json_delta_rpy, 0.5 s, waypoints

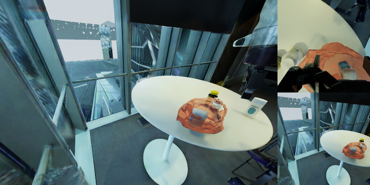R 425 -15 207, -11 3 -99, -27 96 6, 77. Camera 381 499 383, 73 -47 -49, -53 -85 2

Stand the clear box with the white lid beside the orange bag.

{"arm": {"position": {"x": 79.8, "y": 95.8, "z": -41.6}, "rotation": {"roll": -1.7, "pitch": -5.9, "yaw": 10.7}, "grip": 0.82}}
